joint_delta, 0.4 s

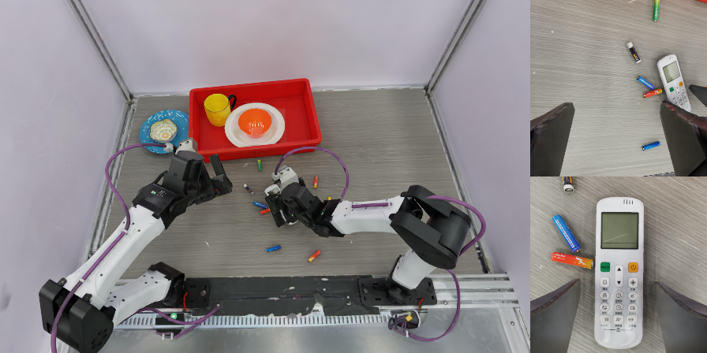R joints 56 93 40 11 18 16, 250 -11 34, 65 41 -64, 53 -85 -1, 72. L joints -26 56 47 -37 -9 -39, 249 184 161, 68 -17 -71, 14 -93 35, 87. Camera -176 18 947, 50 3 -86, -1 -100 -4

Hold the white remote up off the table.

R500540480556504503499
